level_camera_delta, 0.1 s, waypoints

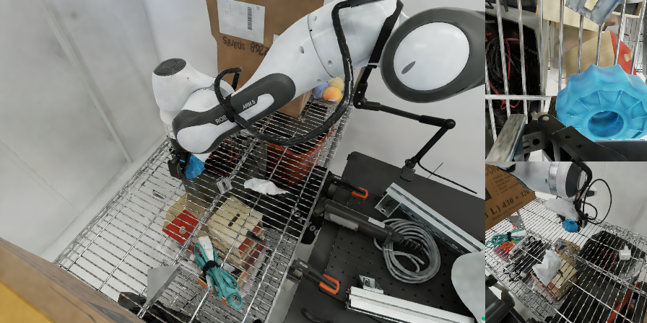R -156 663 479, -1 100 -3, -42 -3 -91, 81. Camera 693, 0 79 61, 100 0 0

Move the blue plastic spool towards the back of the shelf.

R497514505504502499507
